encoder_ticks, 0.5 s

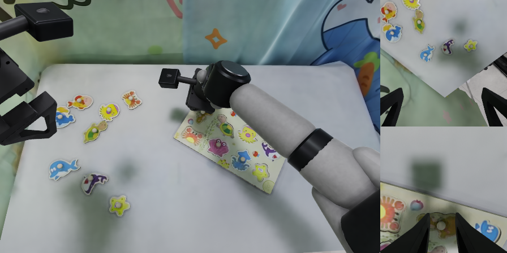R joints -46 25 -53 -78 -7 44 -58, 541 -109 53, 10 19 -98, 97 -24 5, 28. L joints -101 42 -80 -92 82 81 -23, 398 148 316, -2 -3 -100, -69 -72 3, 89. Camera 251 -48 607, 37 -7 -93, -5 -100 6
1523,2337,1448,1158,1965,2554,1389,28,903,2520,1138,1002,2977,2971,1786,89

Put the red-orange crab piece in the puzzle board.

1555,2222,1507,1205,1977,2577,1432,28,903,2520,1138,1002,2977,2971,1786,89
